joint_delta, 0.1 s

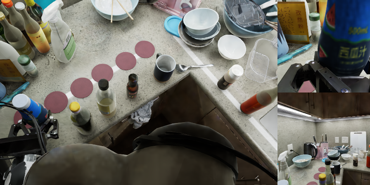R joints 40 20 29 -134 -111 114 -28, 375 473 134, 93 13 -35, 12 -99 -4, 71. Camera 156 201 853, 37 -8 -92, -4 -100 7

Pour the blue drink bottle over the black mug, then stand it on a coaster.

R480564463608521476512460
